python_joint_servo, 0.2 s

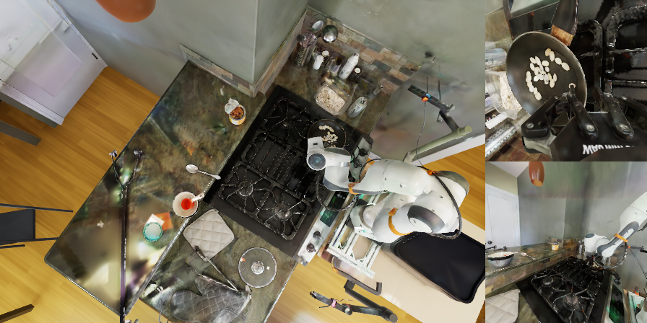R joints -3 -10 -7 -152 -44 139 31, 399 -144 92, -1 -44 -90, 11 89 -44, 37. Camera 520 386 1540, 12 -19 -97, -85 -53 0
arm.servo_j([-0.055, -0.169, -0.123, -2.658, -0.762, 2.430, 0.533])
arm.gripper.move(0.037)

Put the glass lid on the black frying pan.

arm.servo_j([-0.008, -0.259, -0.096, -2.629, -0.654, 2.291, 0.465])
arm.gripper.move(0.040)
